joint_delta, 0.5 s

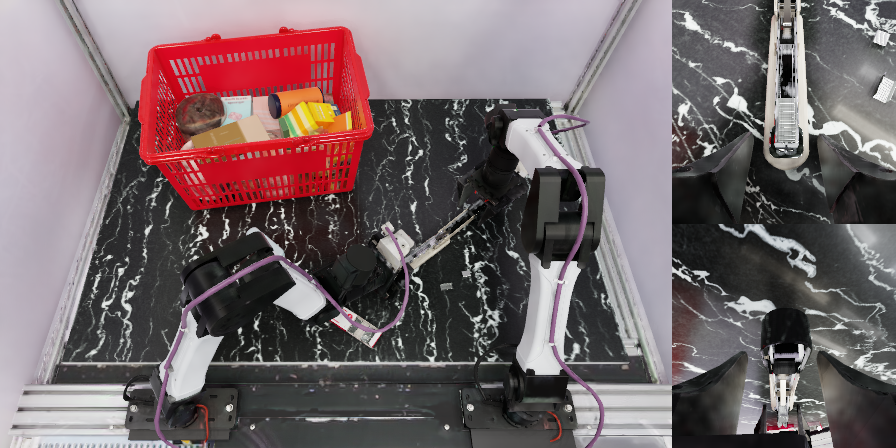R joints 0 130 106 -68 -1 52, 411 -278 38, -3 1 -100, -79 -61 1, 59. L joints -57 121 49 50 -4 -1, 285 -109 19, 56 -74 -36, -80 -60 -1, 55. Camera -170 13 957, 51 1 -86, 0 -100 -1

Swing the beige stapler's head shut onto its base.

R495504501516505496501 L500500500500500499501
